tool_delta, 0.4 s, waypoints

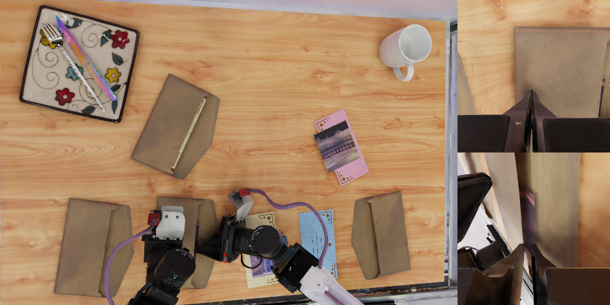R 92 839 -240, -83 55 11, 55 84 -7, 10. L 5 829 -195, 5 81 59, 100 0 -8, 0. Camera 857, 18 98 -3, 98 -18 0

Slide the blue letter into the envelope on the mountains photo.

R494495403499492496499 L485500504500496500500
